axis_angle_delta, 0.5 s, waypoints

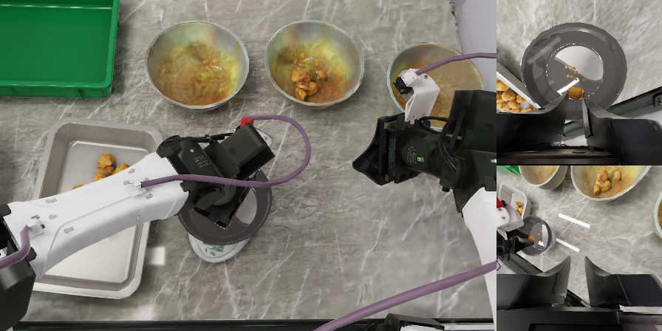R 293 -259 161, 54 48 -69, 38 -87 -31, 29. L 231 -22 73, 23 -19 -95, -54 -84 4, 27. Camera 3 -10 848, 37 -8 -93, -2 -100 8

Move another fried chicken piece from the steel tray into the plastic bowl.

right position: 0.0 0.0 0.0; gripper: 3.0
left position: -0.3 -0.1 -1.0; rotation: 0.17 0.58 -0.80 1.9; gripper: 2.5
